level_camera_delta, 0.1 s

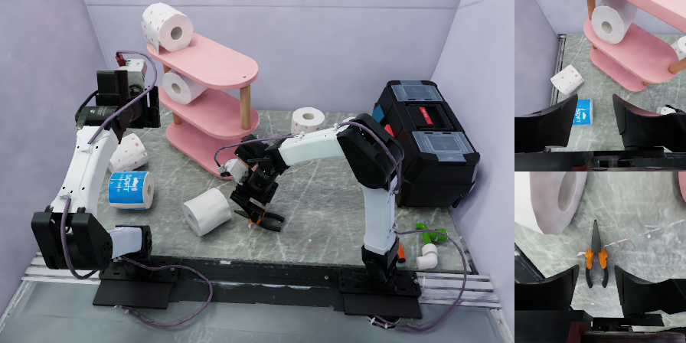R -2 844 720, -35 92 15, 38 -1 92, 65. L -293 584 818, 3 43 90, 100 0 -4, 63. Camera 884, 0 69 72, 100 0 0

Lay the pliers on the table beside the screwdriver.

R500524500500501501501 L500500500500500500501
